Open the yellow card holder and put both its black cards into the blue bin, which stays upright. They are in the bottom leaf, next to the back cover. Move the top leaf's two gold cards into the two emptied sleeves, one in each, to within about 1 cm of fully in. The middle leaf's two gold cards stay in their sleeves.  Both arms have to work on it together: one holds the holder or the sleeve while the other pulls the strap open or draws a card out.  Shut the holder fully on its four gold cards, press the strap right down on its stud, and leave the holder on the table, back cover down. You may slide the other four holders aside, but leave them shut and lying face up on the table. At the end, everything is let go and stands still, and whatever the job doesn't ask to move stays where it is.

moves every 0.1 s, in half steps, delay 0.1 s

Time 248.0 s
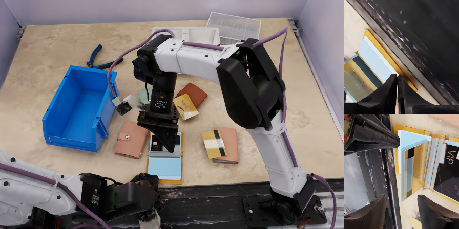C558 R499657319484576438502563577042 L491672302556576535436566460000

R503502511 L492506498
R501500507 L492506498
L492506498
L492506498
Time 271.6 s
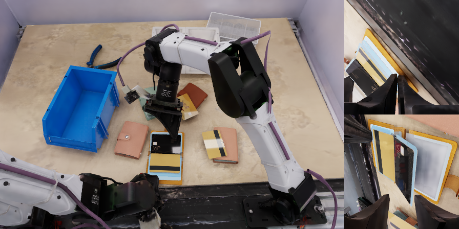C558 R502664331481573434502567574034 L491672302556575534436566460000

R498496499 L492506498
L492506498
L492508498
R502504505 L492508498
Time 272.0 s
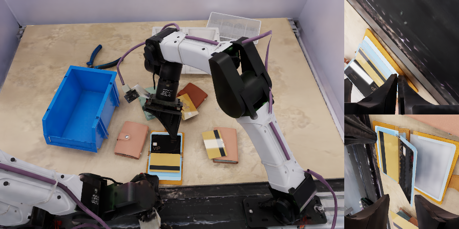C558 R501662331480572434502568573034 L491672302556575534436566460000

R502504505 L492506498
R502504505 L492506498
R502504505 L492506498
R502504505 L492506498
R502504505 L492506498
R502504505 L492506498
R502504505 L492506498
R500504504 L492506498
R500504504 L492506498
R500504504 L492506498
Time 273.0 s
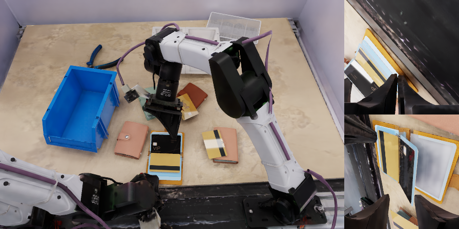C558 R501662330481572434502568573034 L491672302556575534436566460000

R500504504 L492508498
R498502504 L492506498
R498502504 L492506498
R498502504 L492506498
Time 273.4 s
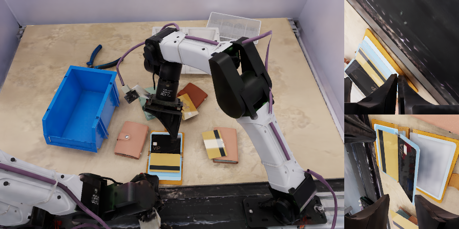C558 R502662331481573434502567574034 L491672302556575534436566460000

R498502504 L492506498
R498502504 L492506498
R496502503 L492506498
R496502503 L492506498
R498504499 L492508498
R497506496 L492506498
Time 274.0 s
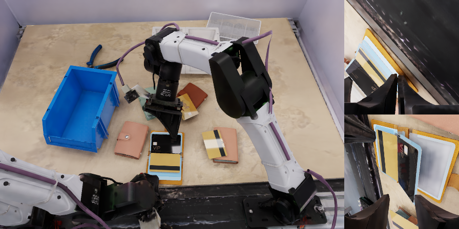C558 R501662331481573434502567574034 L491672302556575534436566460000

R497508492 L492506498
R498506486 L492506498
R497504483499500497500 L492506498
R497498483502500496500 L492506498
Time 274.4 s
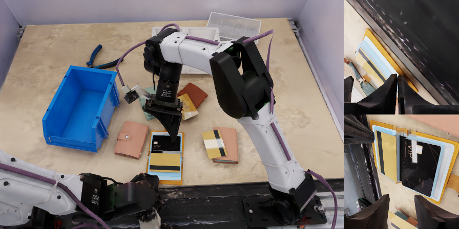C558 R501663330481574435501566575034 L491672302556575534436566460000

R496498482 L492506498
R499500479507500495500 L492506498
R500504478514498494500 L492506498
R500506478520498492500 L492506498
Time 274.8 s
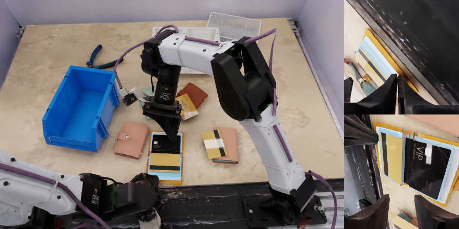C558 R501662328481575437501565576034 L491672302556575534436566460000

R497506483523498494500 L492506498
R497506489524500492500 L492506498
R497512492524502492500 L492506498
R498516490526502493500 L492506498
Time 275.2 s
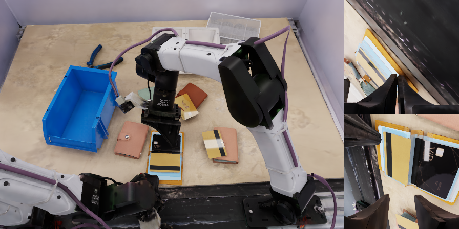C558 R501661324485582445500556583034 L491672302556575534436566460000

R498516490527502491500 L492506498
R496516491529502492500 L492506498
R495516493530504493500 L492506498
R497520492530504493500 L492506498
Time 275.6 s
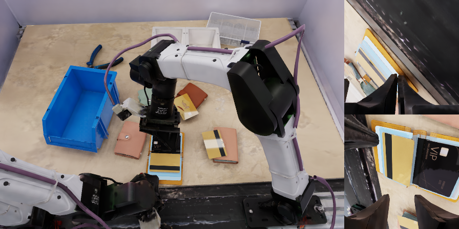C558 R501661321488589455500545589034 L491672302556575534436566460000

R496520494530504493500 L492506498
R493518501522504496500 L492506498
R493520505515504497500 L492506498
R496522507508506497500 L492506498
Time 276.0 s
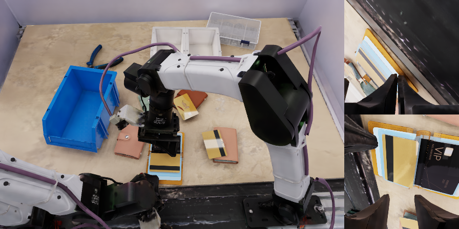C558 R500662319489594467499534594034 L491672302556575534436566460000

R500526504505506496500 L492506498
R500500500500500500500 L492506498
R500500500 L492506498
L492506498
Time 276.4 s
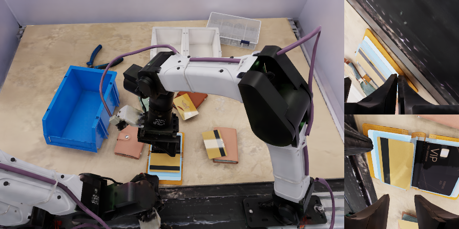C558 R500663320489594469501532595034 L491672302556575534436566460000

L492506498
L492506498
R501504498 L492506498
R501504498 L492506498
R501504498 L492506498
R501504498 L492506498
R501504498 L492506498
R501504498 L492506498
R501504498 L492506498
R501504498 L492506498
R501504498 L492506498
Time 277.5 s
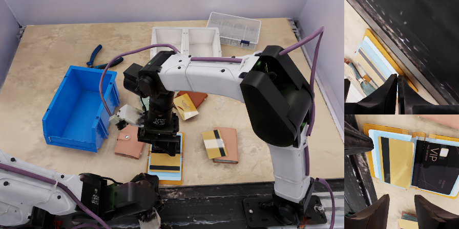C558 R500662320489594469500531595034 L491672302556575534436566460000

L492506498
L492506498
L492506498
L492506498
L492506498
L492506498
L492506498
L492506498
L492506498
L492506498
L492506498
L492506498
L492506498
L492506498
L492506498
L492506498
R504508522511504501522 L492506498
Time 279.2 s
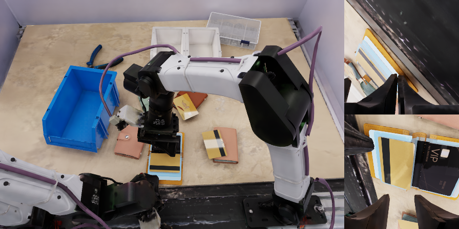C558 R500663320489594468500532595034 L491672302556575534436566460000

R508514542520506501522 L492506498
R506514550523508503516 L492506498
R499516558524506506500 L492506498
R496514556521506506500 L492506498
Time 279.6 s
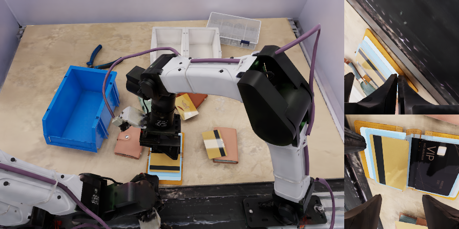C558 R502665321490595471502529596055 L491672302556575534436566460000

R492514550520504506500 L492506498
R493514544516502504500 L492506498
R493516539514500503500 L492506498
R497514532511500501500 L492506498
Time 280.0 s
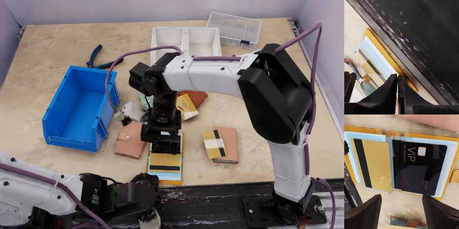C558 R502667326488596476503525597055 L491672302556576534436566460000

R497514532511500501500 L492506498
R497512532511500501500 L492506498
R496514534513500502500 L492506498
R497512532513500502500 L492506498
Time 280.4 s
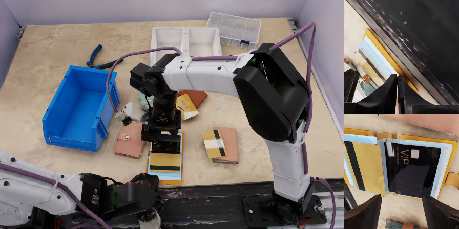C558 R502669328488596476503524597055 L491672302556576534436566460000

R496508529513500502500 L492506498
R496504525511500501500 L492506498
R498504521509500500500 L492506498
R499504520509500500500 L492506498
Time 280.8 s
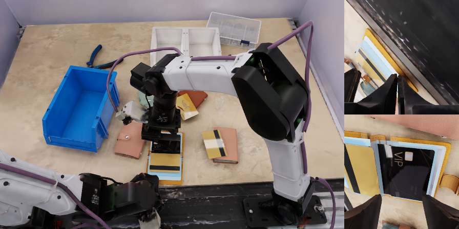C558 R501670329487597478503523597055 L491672302556576534436566460000

R499502520509500500500 L492506498
R497500519508500502500 L492506498
R498500513 L492506498
R498498508 L492506498
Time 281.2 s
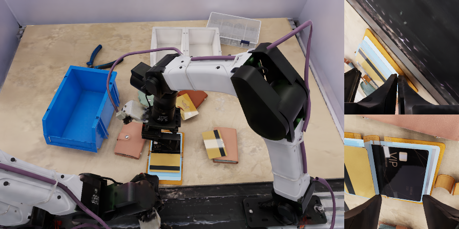C558 R501671331488597480503521598055 L491672302556576534436566460000

R498498504 L492506498
L492506498
L492506498
L492506498
L492506498
L492506498
R498502499 L492506498
R498506499 L492506498
R498510499 L492506498
R501512498 L492506498
R502516496 L492506498
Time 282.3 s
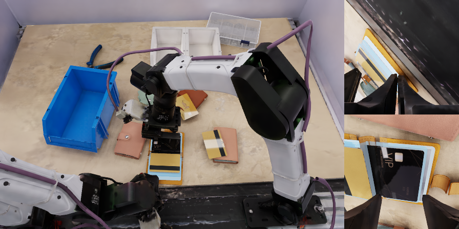C558 R501671332487597482502519598055 L491672302556576534436566460000

R502518496 L492506498
R502516496 L492506498
R502512496 L492506498
R504512493 L492506498
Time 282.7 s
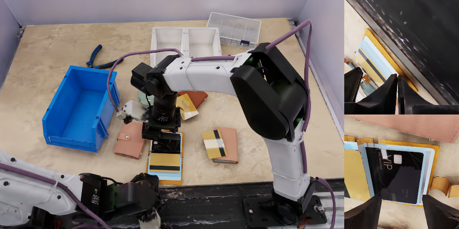C558 R501672332487597482502518598055 L491672302556576534436566460000

R504510488 L492506498
R503510486 L492506498
R501508485 L492506498
R499506488 L492506498
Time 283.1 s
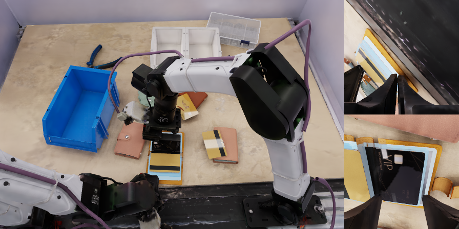C558 R502673331487597482502519598055 L491672302556576534436566460000

R500504491 L492506498
R500502491 L492506498
R500502491 L492506498
R500502491 L492506498
R500502491 L492506498
R500502491 L492506498
R500502491 L492506498
R500502491 L492506498
R499502488 L492506498
R500500487 L492506498
R500500487 L492506498
R500500487 L492506498
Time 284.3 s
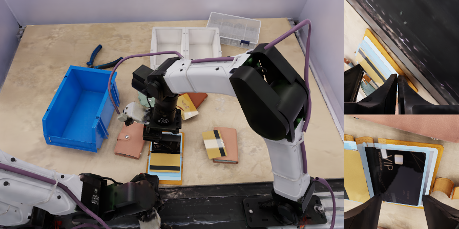C558 R502673331487598482502518598055 L491672302556576534436566460000

R500500487 L492506498
R500500487 L492506498
R500500487 L492506498
R500500487 L492506498
R500500487 L492506498
R500500487 L492506498
R500500487 L492506498
R500500487 L492506498
R500500487 L492506498
R500498487 L492506498
R498498486 L492506498
R498498486 L492506498
R498498486 L492506498
R498496486 L492506498
R499494488 L492506498
R498492490 L492506498
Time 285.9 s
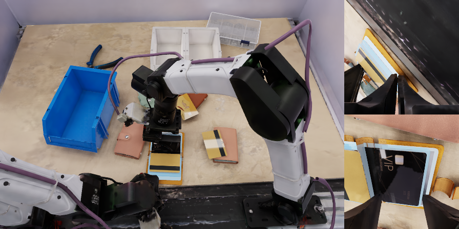C558 R502673331487598483502517598056 L491672302556575534436566460000

R498490490 L492506498
R498488490 L492506498
R498486490 L492506498
R498486490 L492506498
R498486490 L492506498
R498486490 L492506498
R498486490 L492506498
R498486490 L492506498
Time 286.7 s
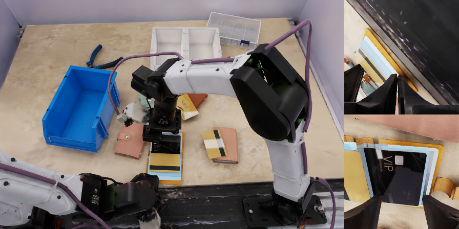C558 R502673331487598483503517598056 L491672302556575534436566460000

R499486493 L492506498
R498488495 L492506498
R499492497 L492506498
R498494499 L492506498
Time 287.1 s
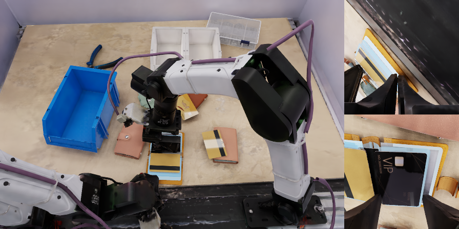C558 R502672330487598482503518598056 L491672302556575534436566460000

R498494499 L492506498
R498494499 L492506498
R498496499 L492506498
L492506498
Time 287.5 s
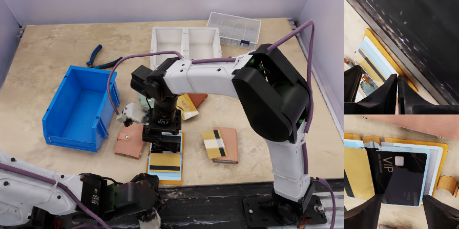C558 R502672330488598482503518598056 L491672302556575534436566460000

L492506498
L492506498
R498494499 L492506498
R499488497497500501500 L492506498
R497484496496500500500 L492506498
R497482496 L492506498
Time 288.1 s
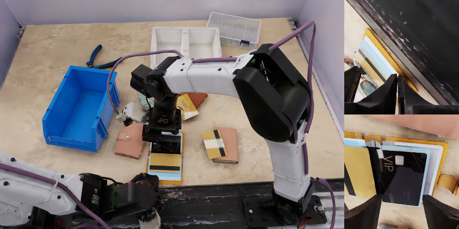C558 R502671330488598482503519598056 L491672302556576534436566460000

R499482497491500500500 L492506498
R499484497488500501500 L492506498
R499482497483500503494 L492506498
R500488500479500501494 L492506498
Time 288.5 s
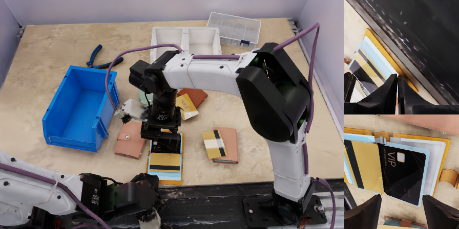C558 R501667329488597478503523597056 L491672302556576534436566460000

R502492501472500502492 L492506498
R504498500469498500495 L492506498
R509510505465496498492 L492506498
R512514511462496496495 L492506498
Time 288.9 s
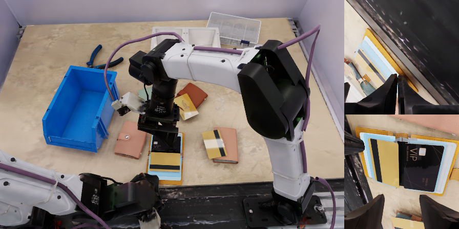C558 R499660326484592464504537593047 L491672302556575534436566460000

R513514509458494499488 L492506498
R512512506455494500491 L492506498
R516516504467492499494 L492506498
R516520504480492499500 L492506498
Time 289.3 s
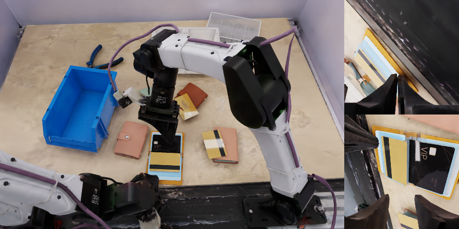C558 R499658326482582446505555583034 L491672302556575534436566460000

R515524506492492498500 L492506498
R512526511498492499500 L492506498
R510530516503492499500 L492506498
R509532518504492497500 L492506498
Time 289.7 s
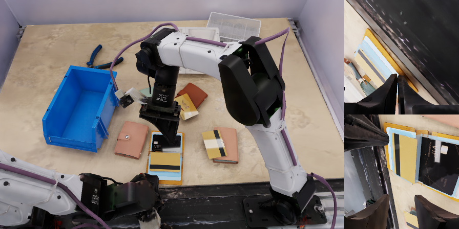C558 R500657324482578440505562579034 L491672302556576534436566460000

R508532520504494497500 L492506498
R509526518504496497500 L492506498
R508516515505498498500 L492506498
R505508512507498499500 L492506498
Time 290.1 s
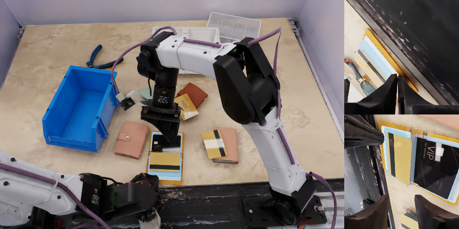C558 R501660325484577439503563578034 L491672302556576534436566460000

R499504506506498501500 L492506498
L492506498
L492506498
R499498497 L492506498
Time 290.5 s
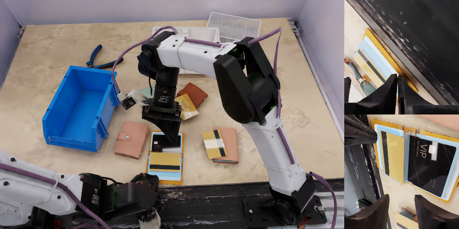C558 R501662327485579441503560580034 L491672302556576534436566460000

R500496496 L492506498
R502496496 L492506498
R502496496 L492506498
R502496496 L492506498
R502496496 L492506498
R502496496 L492506498
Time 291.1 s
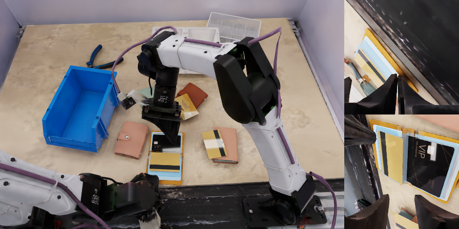C558 R501662327485579441502560580034 L491672302556576534436566460000

R501494498 L492506498
R501494498 L492506498
R500494500 L492506498
R498494499 L492506498
R498494499 L492506498
R498494499 L492506498
R500496500 L492506498
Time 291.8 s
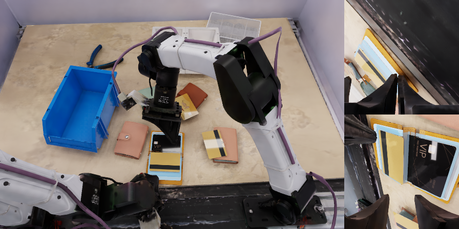C558 R501662327485579441503560580034 L491672302556576534436566460000

L492506498
L492506498
L492506498
L492506498
R499504502514500498513 L492506498
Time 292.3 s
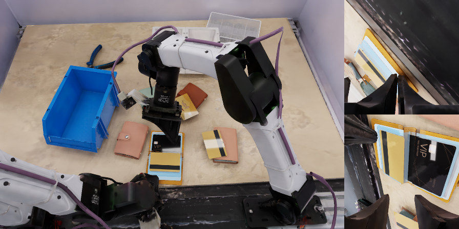C558 R501661327484579441502560580034 L491672302556576534436566460000

R497506505529500497513 L492506498
R496510512543498495522 L492506498
R488512519554498496514 L492506498
R486528527554500496509 L492506498
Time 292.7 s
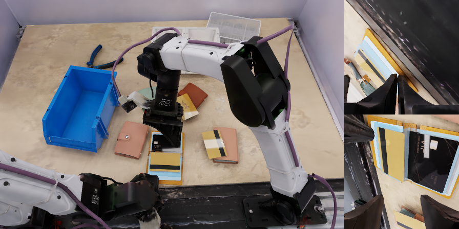C558 R503661326486583447503554584050 L491672302556576534436566460000

R488542532548502498500 L492506498
R488548537544504498500 L492506498
R489540535534504499500 L492506498
R486530531529504501500 L492506498
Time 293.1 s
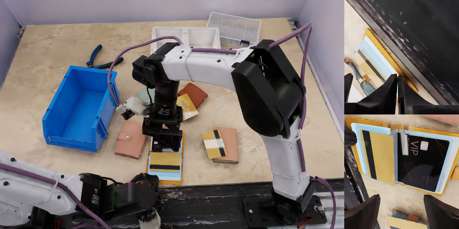C558 R503665327489593466502535594059 L491672302556576534436566460000

R483522529525502504500 L492506498
R486522527525502504500 L492506498
R488524523526502502500 L492506498
R487524520526502502500 L492506498
